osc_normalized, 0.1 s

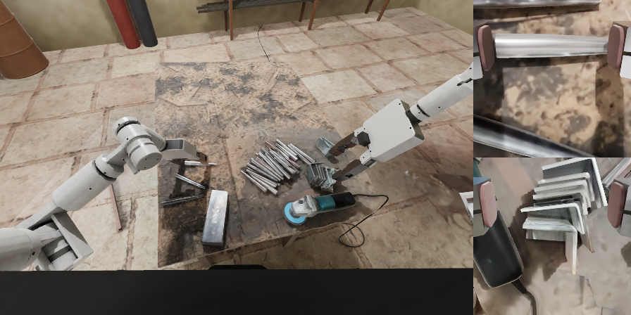R 505 -379 158, 8 36 -93, 98 -20 0, 101. L 614 200 30, 40 -18 -90, -12 -98 15, 102. Base. Camera 65 2 812, 59 0 -81, -1 -100 0

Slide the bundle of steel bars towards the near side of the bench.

[0.000, 0.000, 0.000, 0.000, 0.000, 0.000, -1.00, -0.001, -0.017, -0.001, 0.000, 0.000, 0.000, -1.00, 0.000, 0.000, 0.000]
